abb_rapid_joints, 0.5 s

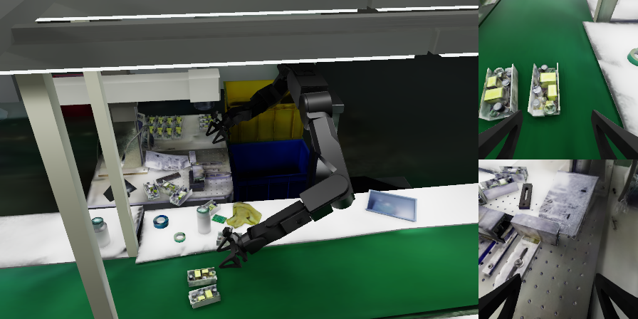R joints -10 43 41 -116 -37 -27 39, 406 -187 102, 76 28 -58, 35 -94 1, 80. L joints -4 -64 -19 73 66 -5 -5, 411 567 50, 84 3 -54, 3 -100 -2, 77. Camera 455 1631 1210, -9 -82 -56, -99 10 0
T_ROB_R: MoveAbsJ [-10.2,42.8,41.3,-116.4,-36.7,-26.9,38.5], vmax, fine, tool0;
T_ROB_R: g_MoveTo 79.7;
T_ROB_L: MoveAbsJ [-4.3,-64.4,-18.6,73.2,65.7,-5.3,-5.0], vmax, fine, tool0;
T_ROB_L: g_MoveTo 76.6;

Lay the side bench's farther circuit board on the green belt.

T_ROB_R: g_MoveTo 80.4;
T_ROB_L: MoveAbsJ [-13.2,-70.1,-19.7,99.6,65.9,5.9,-25.5], vmax, fine, tool0;
T_ROB_L: g_MoveTo 83.8;
